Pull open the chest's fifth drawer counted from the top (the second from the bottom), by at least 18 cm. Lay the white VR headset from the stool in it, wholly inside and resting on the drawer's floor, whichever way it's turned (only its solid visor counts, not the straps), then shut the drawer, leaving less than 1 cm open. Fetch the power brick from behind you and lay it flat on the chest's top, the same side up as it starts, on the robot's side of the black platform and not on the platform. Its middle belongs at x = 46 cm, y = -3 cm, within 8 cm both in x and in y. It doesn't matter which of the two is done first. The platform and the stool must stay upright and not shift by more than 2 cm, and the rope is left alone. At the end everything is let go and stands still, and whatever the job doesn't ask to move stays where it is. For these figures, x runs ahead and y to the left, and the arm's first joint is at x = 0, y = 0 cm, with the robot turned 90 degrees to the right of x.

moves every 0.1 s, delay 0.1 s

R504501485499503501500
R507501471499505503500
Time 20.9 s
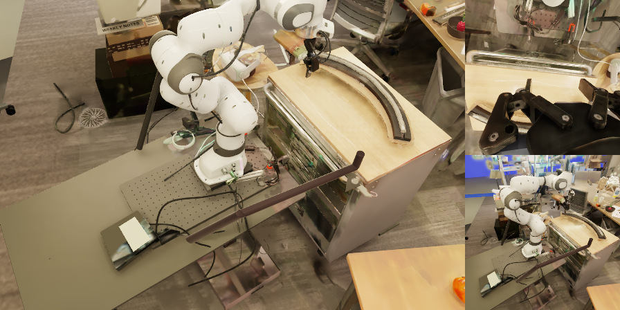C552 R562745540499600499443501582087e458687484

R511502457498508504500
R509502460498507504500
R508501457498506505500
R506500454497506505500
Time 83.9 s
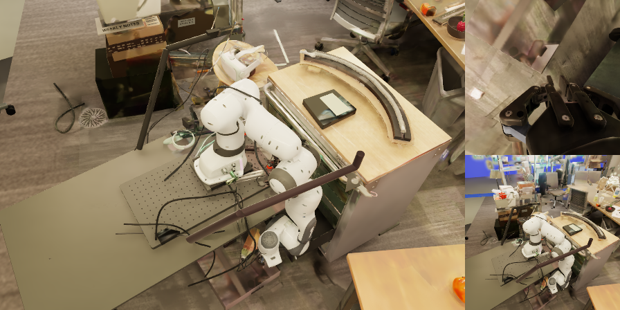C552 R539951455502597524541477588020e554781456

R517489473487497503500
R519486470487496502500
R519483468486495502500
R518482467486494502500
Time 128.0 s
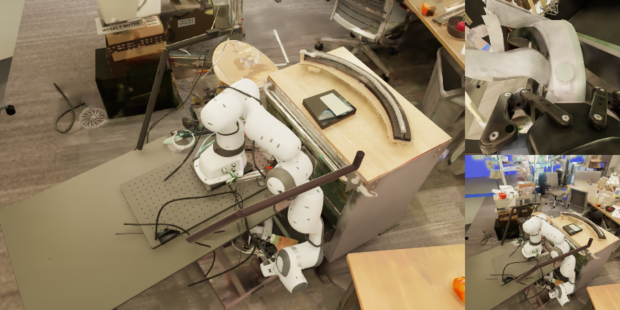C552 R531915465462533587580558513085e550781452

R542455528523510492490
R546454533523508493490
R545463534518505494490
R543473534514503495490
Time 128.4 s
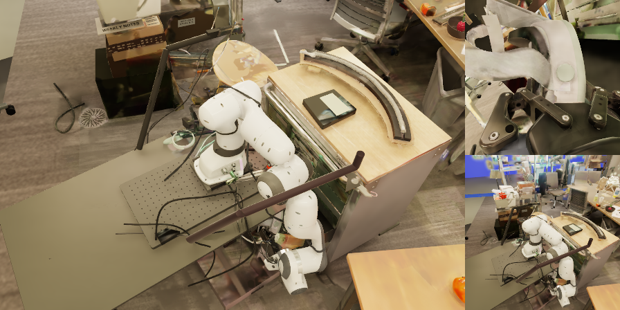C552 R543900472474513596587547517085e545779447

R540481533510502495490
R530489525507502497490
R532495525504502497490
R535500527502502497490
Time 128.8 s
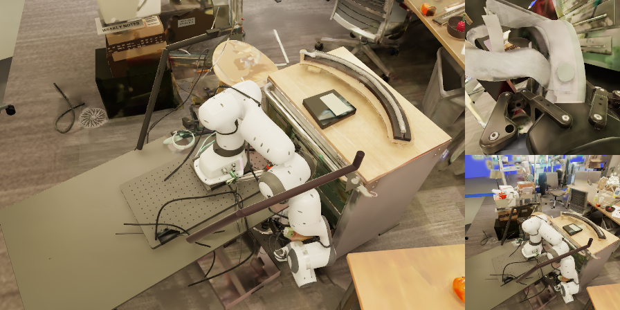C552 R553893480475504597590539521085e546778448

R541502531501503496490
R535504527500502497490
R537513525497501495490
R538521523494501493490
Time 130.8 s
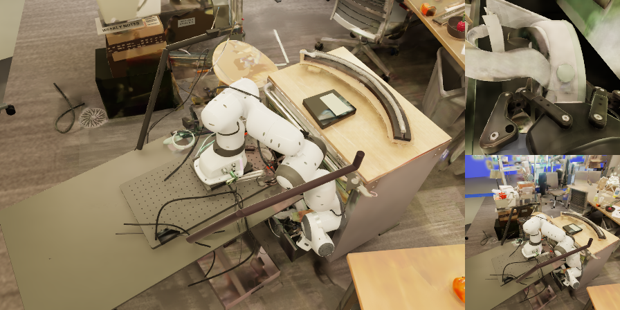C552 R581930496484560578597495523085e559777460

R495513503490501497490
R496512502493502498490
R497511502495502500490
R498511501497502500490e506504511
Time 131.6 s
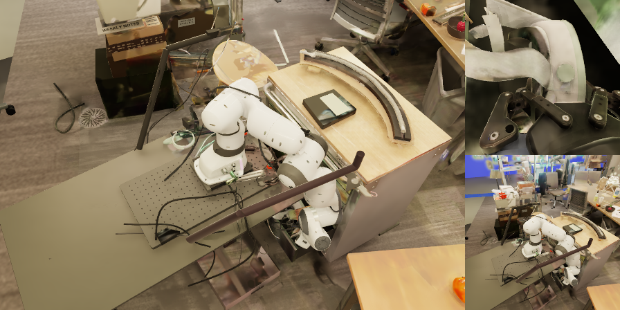C552 R580934497486566574596492525085e561776462

R498516499497502501500
R498515499497502501500
R498514498497502501500
R498515498497502501500
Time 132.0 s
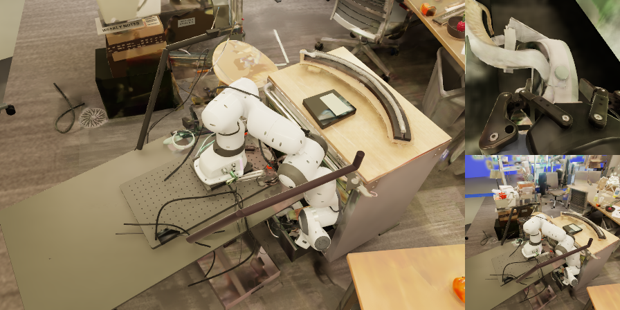C552 R580935497486566574596492525087e561777462

R498515498497502501500
R498514498497501501500
R497513499
R498510499
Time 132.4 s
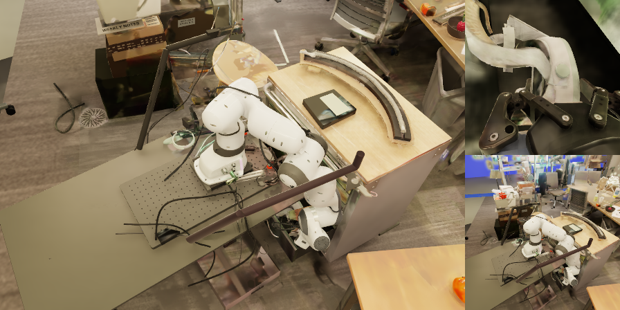C552 R580936497487567573597493524087e561778463

R497508498
R497505498
R498503497
R498502498
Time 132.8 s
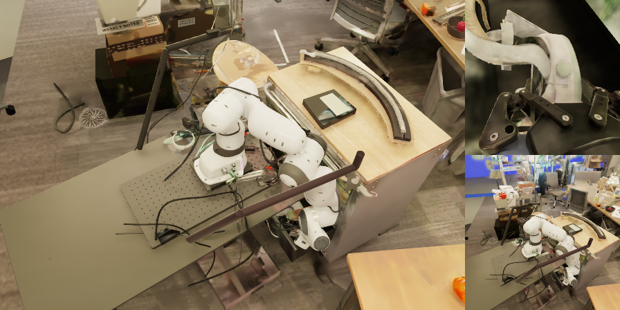C552 R580938497487567573597493524087e562779465

R498501498
hold
hold
hold
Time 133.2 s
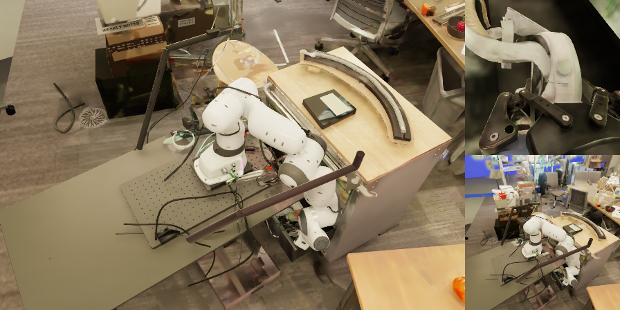C552 R580939497487568572597494524087e561780464

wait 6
R501482498507500502500
R502466496514500503500
R502451492519500505500
R504442485522500506500
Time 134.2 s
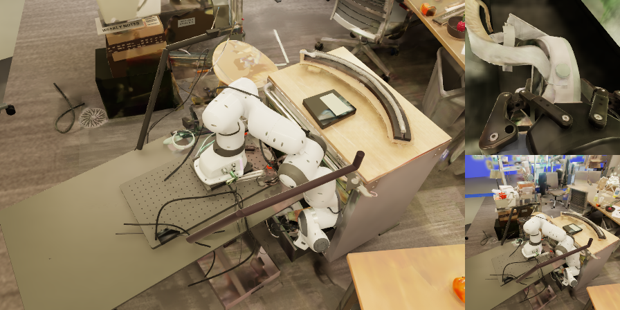C552 R579936497486563576597493524087e561779463

R505442479523499507500
R505446476523499507500
R505463482517499506500
R505480490510499504500
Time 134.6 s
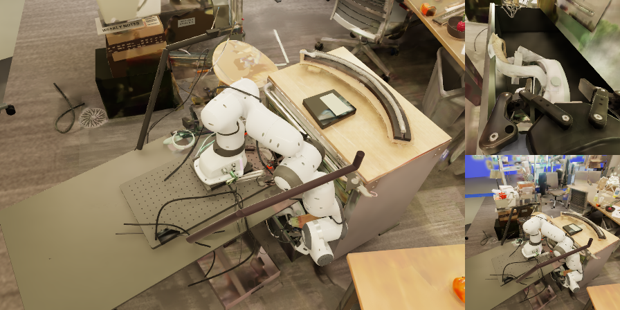C552 R578920492483545588597492523087e557777458

R505493498505499503500
R504498503503498502500
R504498503502498502500
R505497502502498502500
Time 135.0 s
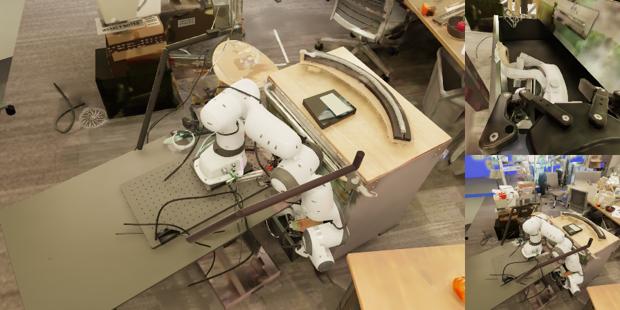C552 R578917490483540590597492522087e555778456

R506497501
R505498500
R503500500
hold
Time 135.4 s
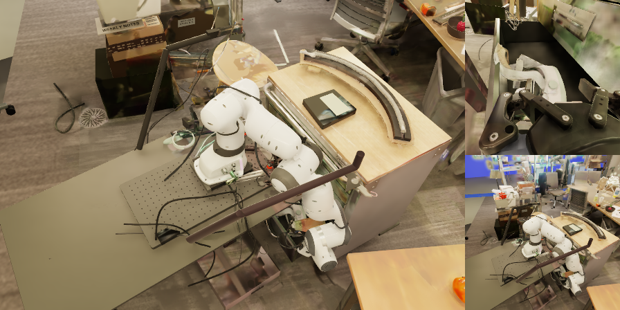C552 R580917490480538590597494524087e555780457

hold
hold
hold
hold
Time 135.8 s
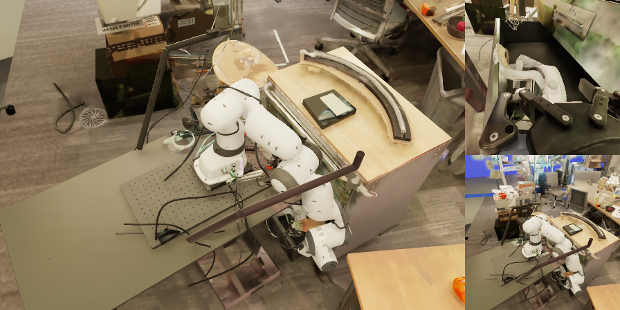C552 R580917490480538590597494524087e555780457

hold
R491491491504505501489
R481483483508510503489
R478481480509512503492
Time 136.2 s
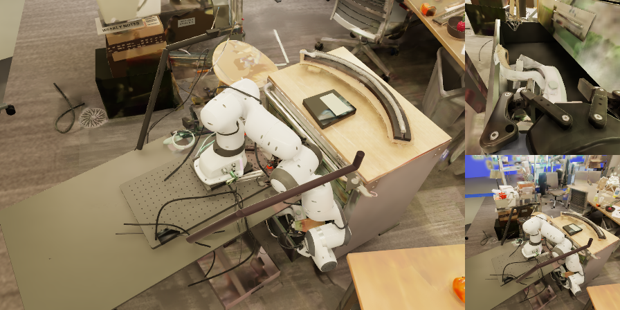C552 R579916490481537591597494523080e554780456

R471484474509514503480
R467487474508515502480
R463489475508516502480
R462492476506516500469
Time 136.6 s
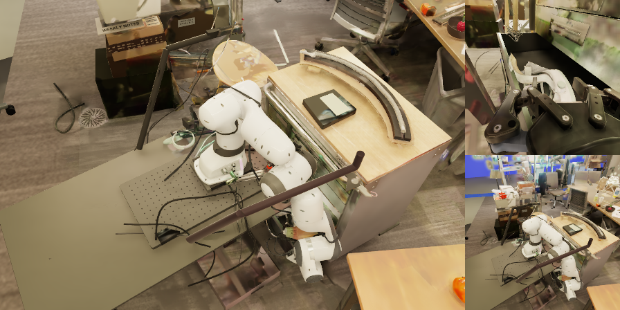C552 R570912482491528596599497511065e546781449

R463495476504517499477
R464496475502517498485
R476496484501513498494
R476500484499513498480
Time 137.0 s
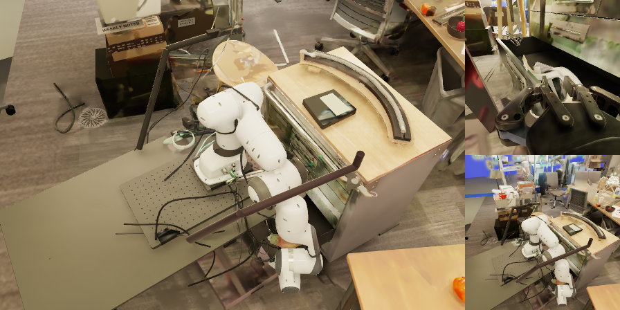C552 R558911474504524597600499496037e537781442

R475504483497514499480
R471507480496515500483
R471519481492517501476
R473530484490519501484
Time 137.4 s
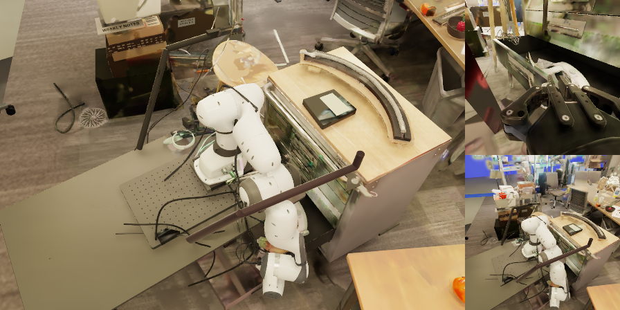C552 R550913468515525596599501484016e530782439

R480531490490517501485
R493536500489517502494
R505540507488516503500
R509532508490512502500
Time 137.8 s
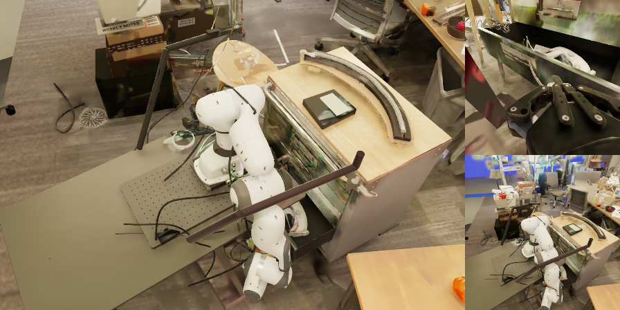C552 R544922465530534589594502467001e524783437

R519523514493509501500e500503501
R527516516495507500500e504501502
R534510517495507500500
R537507519496506500500
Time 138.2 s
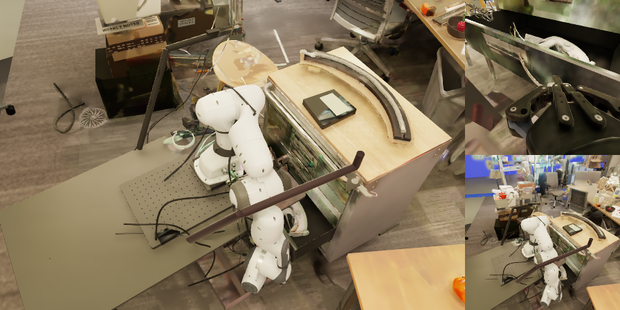C552 R550929469537538585592502460001e524786438

R538504522497506501500
R539503525498505502500
R541501525498505502500
R545500528498504502500
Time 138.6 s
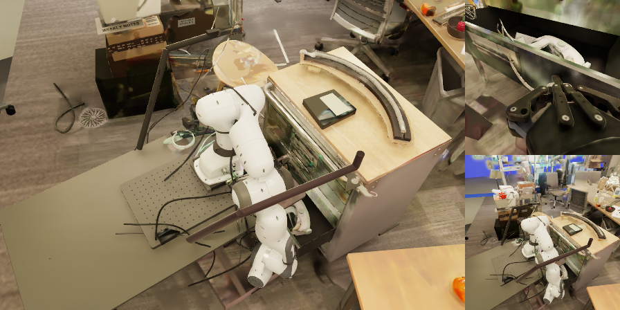C552 R560930473540539583590500457001e526786439

R546500529498504502500
R543500528498503503500
R543500528498503503500
R543500528497503503500
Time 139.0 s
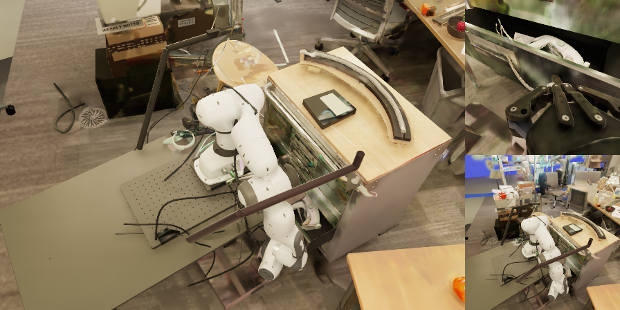C552 R572930480541540582589500455001e531786441

R540500526497503503500
R540500527497503503500e529493515
R541500528497503503500e531493517
R539500527497503503500
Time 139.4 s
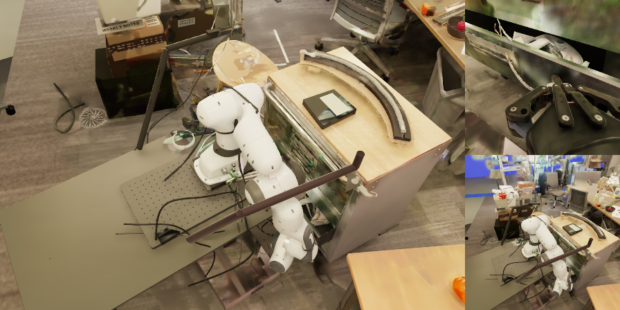C552 R584930486542541581589500454001e537786445

R536500525496502502500
R532499522497502502500
R526499518497502502500
R521500514497502503500e521493514
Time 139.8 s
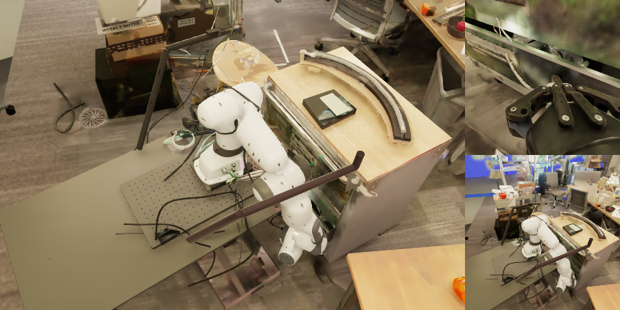C552 R595930493543542580588499453001e543786449

R514501509497502503500e519493513
R511501508497501503500
R508501506497501502500
R507501506497500502500
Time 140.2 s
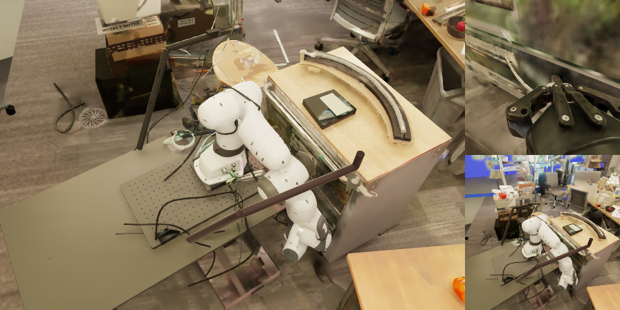C552 R601930496544542579587500451001e546786451

R507501505497501502500e516493511
R507501506497501502500e517492512
R508501507497500502500
R507500506497499501500
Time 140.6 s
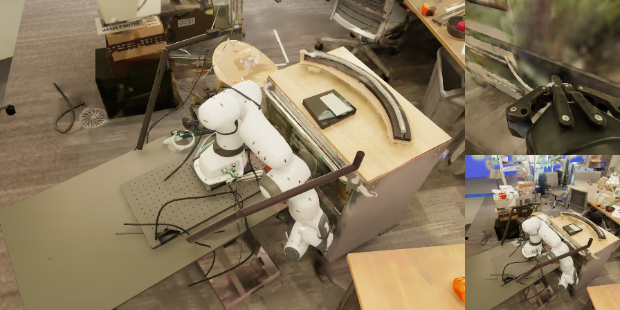C552 R603930497545543578587500450001e548786453

R505499505497499501500
R504499504
R504498504
R504498504
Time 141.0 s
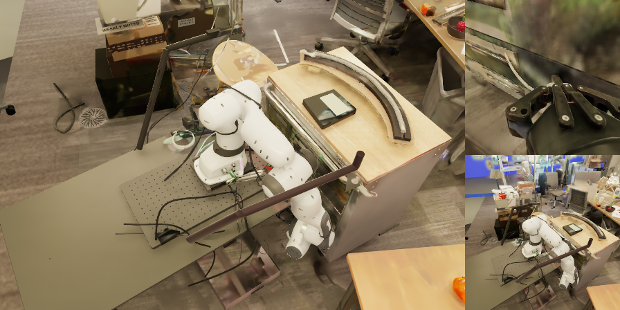C552 R603931497544544578587500451001e549785454

R504498504
R504498504
R504497504
R504497504
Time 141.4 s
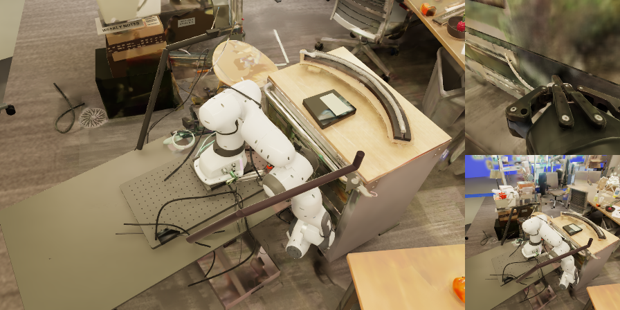C552 R603931497544545578587500451001e550785454

R504497505
R504497505
R504497505
R504496505
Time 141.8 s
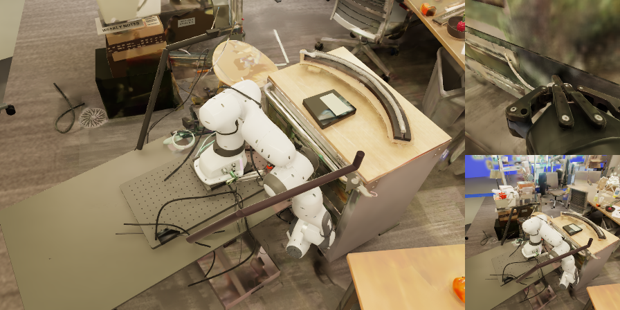C552 R603931497543545578587500451001e551785455

R504496505
R494494496499501500514
R487492489499501500510
R483490485499501499507
R481488482499500499524
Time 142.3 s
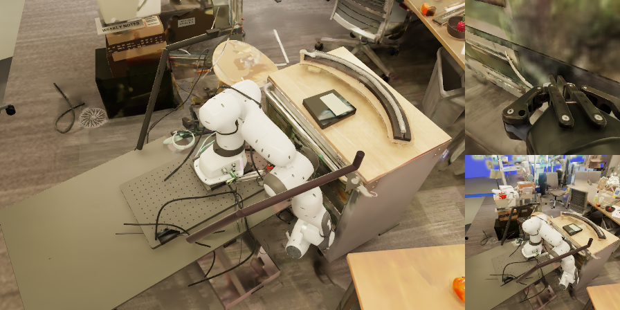C552 R602931496544546577587501450012e550784454

R477489482500500499525e498485490
R478491486500500499526
R478492488500500500540
R479493491499499500535
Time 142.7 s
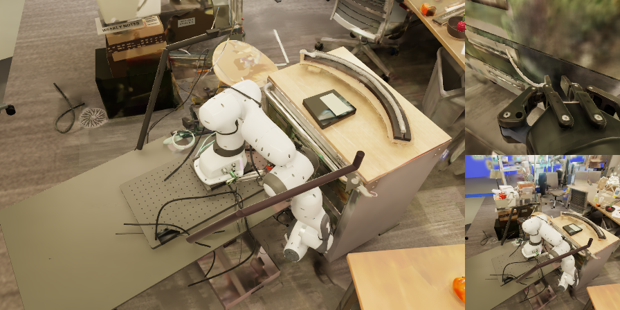C552 R600929492545545577587500450031e550783453

R480493491499499500526
R482493493499499500518
R482493492499500500535
R481493492499500500526
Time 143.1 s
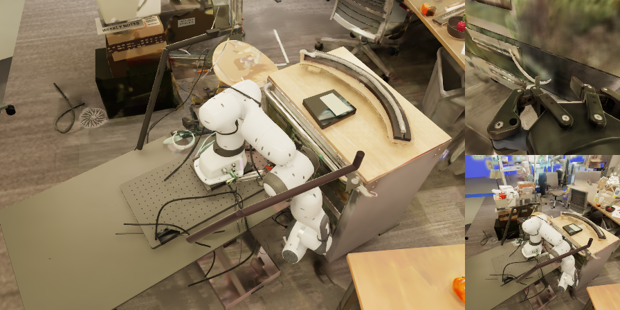C552 R598928490544546577587501450062e550782452

R480493491500500499525
R480493491500500499518
R482494492500500499509e500491495
R484494494e501491496
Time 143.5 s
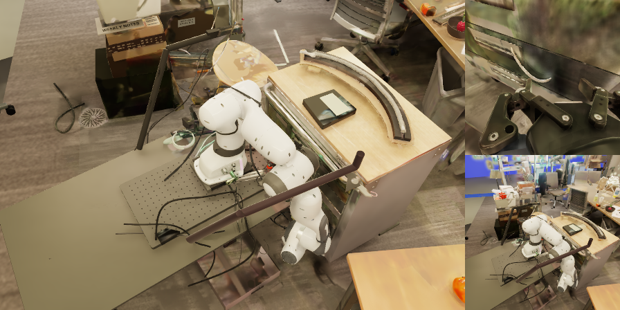C552 R597928489544545577587500450087e550781451

R486495496
R486496498
R487497499
R486497499
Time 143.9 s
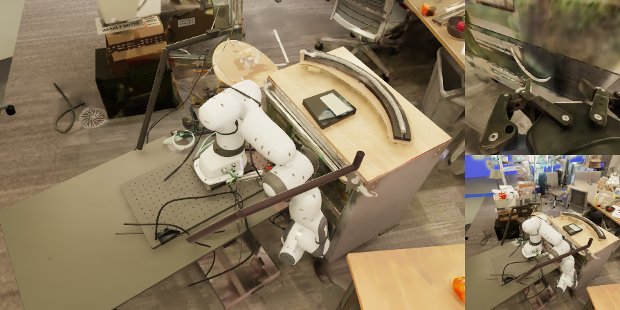C552 R596927488545545577586500449088e549780451

R488497499
R492497499
R496498500
hold
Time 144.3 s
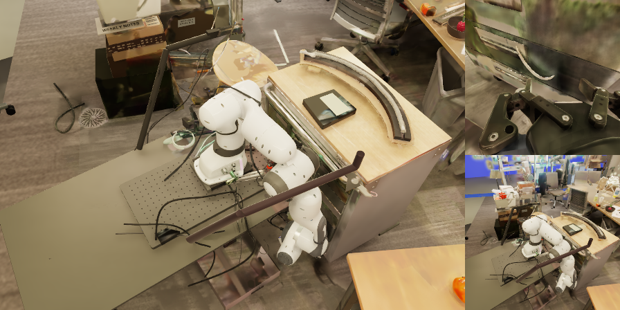C552 R593927488544545577587500450088e550779451

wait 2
R501502500
R501502500
R501502500
R501502500
R501502500
R501502500
R501502500
R501502500
R501502500
R501502500
R501502500
R501502500
R501502500
R502502500
R502501500
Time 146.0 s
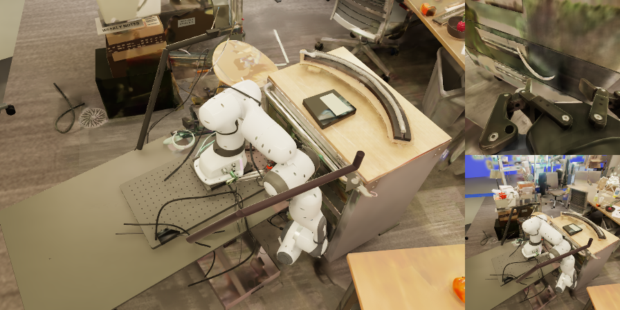C552 R592926488544545577587500450088e550778451

hold
hold
hold
hold
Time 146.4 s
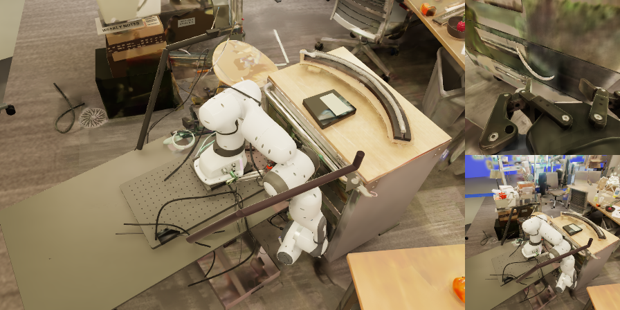C552 R593926488544545577587500450088e550779451

done
